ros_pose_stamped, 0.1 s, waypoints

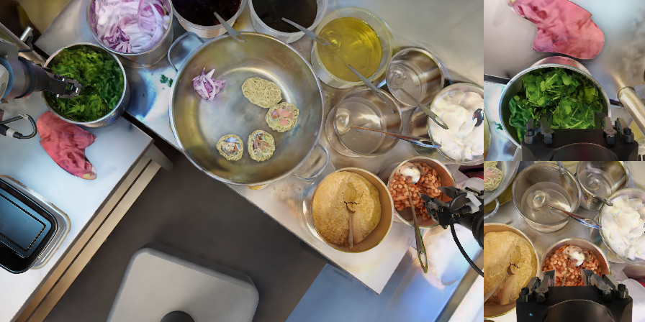R 604 -354 183, 28 10 -95, 63 -77 11, 38. L 580 409 100, 29 -4 -96, 8 100 -2, 60. Camera 448 54 949, 11 -5 -99, 33 -94 8
right_pose: {position: {x: 0.6038, y: -0.3545, z: 0.1831}, orientation: {x: 0.928, y: 0.342, z: 0.150, w: 0.004}}
right_gripper: {position: 0.0384}
left_pose: {position: {x: 0.5803, y: 0.4085, z: 0.0997}, orientation: {x: 0.036, y: 0.988, z: -0.017, w: 0.147}}
left_gripper: {position: 0.0603}

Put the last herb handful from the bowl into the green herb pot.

right_pose: {position: {x: 0.6037, y: -0.3546, z: 0.1831}, orientation: {x: 0.928, y: 0.342, z: 0.146, w: 0.003}}
right_gripper: {position: 0.0386}
left_pose: {position: {x: 0.5787, y: 0.4101, z: 0.0987}, orientation: {x: 0.036, y: 0.989, z: -0.016, w: 0.144}}
left_gripper: {position: 0.0577}
